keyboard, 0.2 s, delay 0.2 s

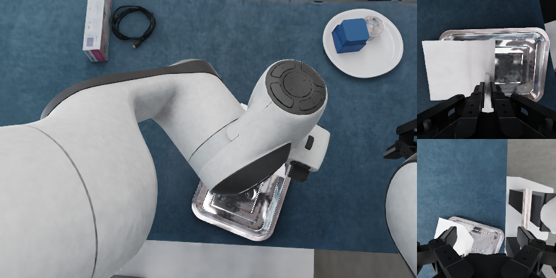R 269 495 80, -2 100 -3, -8 -4 -100, 85. L 91 665 163, -1 100 0, -38 0 -92, 9. Camera 794, 0 96 29, 100 0 0

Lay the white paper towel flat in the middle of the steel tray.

L> a6 f13 s14 x9
